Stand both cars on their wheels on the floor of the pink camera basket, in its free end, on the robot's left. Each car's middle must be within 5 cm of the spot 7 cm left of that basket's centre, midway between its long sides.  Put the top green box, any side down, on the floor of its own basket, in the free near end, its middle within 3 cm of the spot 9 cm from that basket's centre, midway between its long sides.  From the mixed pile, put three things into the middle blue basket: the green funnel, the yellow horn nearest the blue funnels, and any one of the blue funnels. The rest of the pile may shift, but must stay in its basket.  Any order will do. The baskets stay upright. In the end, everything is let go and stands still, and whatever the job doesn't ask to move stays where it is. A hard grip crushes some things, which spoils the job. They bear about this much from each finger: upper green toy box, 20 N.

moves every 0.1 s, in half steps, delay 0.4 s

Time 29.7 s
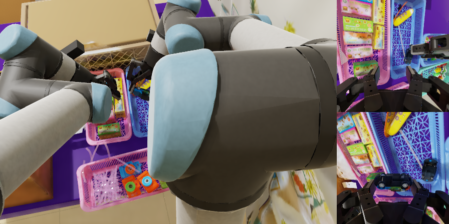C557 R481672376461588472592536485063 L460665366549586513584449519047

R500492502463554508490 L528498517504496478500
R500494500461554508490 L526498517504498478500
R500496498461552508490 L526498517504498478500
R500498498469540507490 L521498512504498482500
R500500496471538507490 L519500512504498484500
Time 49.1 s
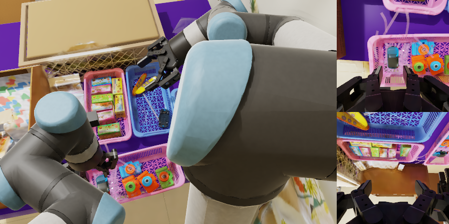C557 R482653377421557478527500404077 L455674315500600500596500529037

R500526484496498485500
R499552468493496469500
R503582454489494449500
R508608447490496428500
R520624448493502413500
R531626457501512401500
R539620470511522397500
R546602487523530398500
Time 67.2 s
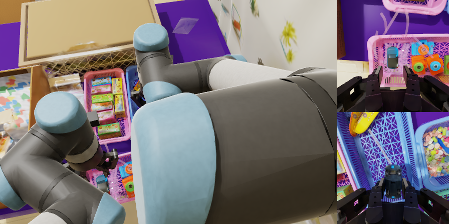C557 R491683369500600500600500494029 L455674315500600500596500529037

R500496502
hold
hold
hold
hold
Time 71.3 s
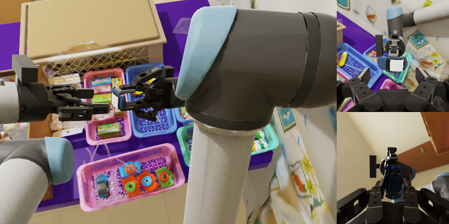C557 R473630344415462463486583446029 L465626340581547536556459428080

L498498502
hold
hold
hold
hold
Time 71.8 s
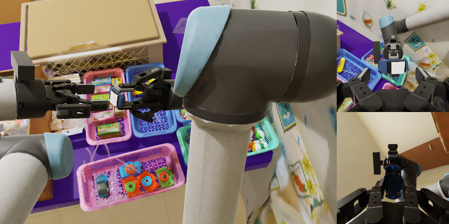C557 R473628343418456464481581444029 L465624341583544535553460425080

L506504503
L512508503
L515510506
L519512506
L520512504
L518514504
L518514504
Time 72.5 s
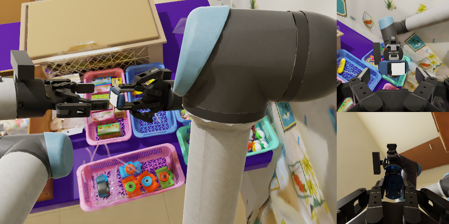C557 R473628343418456464481580443029 L465624341583543536553460425080

L516514502
L514512501
L512512501
L512510501
L512510501
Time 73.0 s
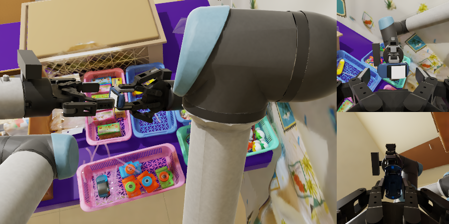C557 R473628343418456464482580443029 L467625342583543536553461425080

L510510499
L510510499
L510510499
L508510499
L508510499
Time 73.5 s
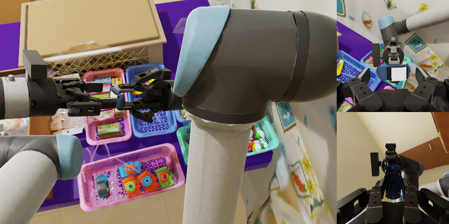C557 R473628343418456464482580444029 L469626343583543536553461425080

L508510499
L508510499
L510510499
L510510499
L508510499
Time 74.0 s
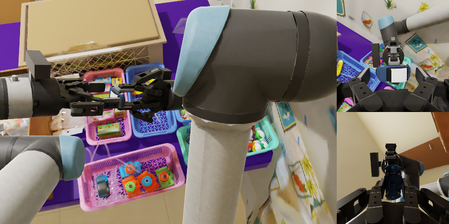C557 R473628343418456464481580444029 L470626343583543536553461425080

L506508499
L504508498
L504508496
L502506496
L502506496
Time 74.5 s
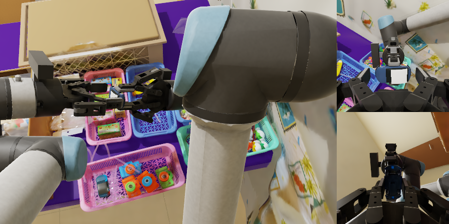C557 R473628343418456464481580444029 L471627344583543536553461425080

L502504498
hold
hold
hold
hold
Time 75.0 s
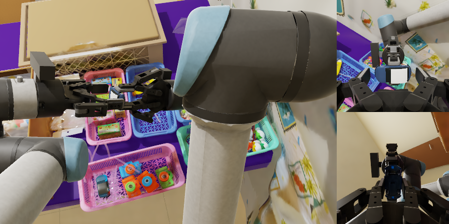C557 R473628343418456464481580444029 L472628344583543536553460425080

hold
L498498500500500500469
L498498500500500500469
L498498500500500500469
hold
L500498500500500500479
L500498500500500500486
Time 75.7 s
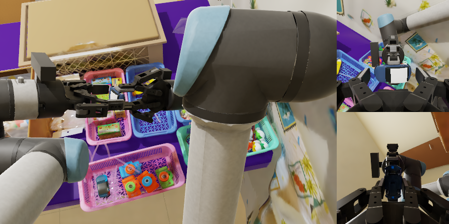C557 R473628343418456464481580444029 L472628344583544536553460425080

L500498500500500500486
L500498500500500500486
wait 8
R500500500500500500517
R500500500500500500517
R500500500500500500517
R500500500500500500517
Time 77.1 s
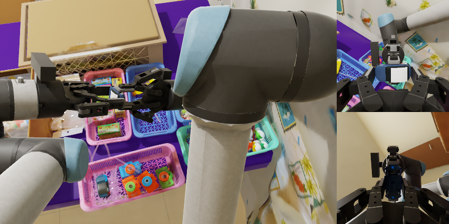C557 R473628343418456464481580444029 L472628343583544535553460425063

R500500500500500500516
hold
hold
hold
hold
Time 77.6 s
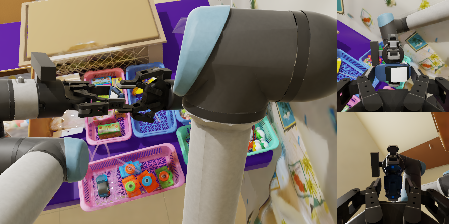C557 R473628343418456464481580444045 L472628343583544535553460425063

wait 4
L492492497
L483484494
L475478489
L469474487
L473476489
L471476487
L469474487
L469474487
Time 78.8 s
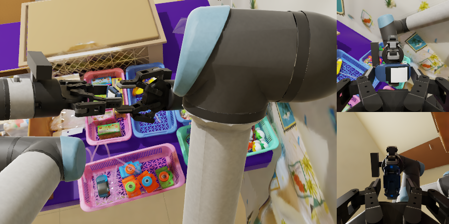C557 R473628343418456464481580444046 L470627343583544535553460425063

L469474487
L471476487
R502498500507500487500 L479482490
R506496501515498473500 L485488494
R510494501522498462500 L492492497
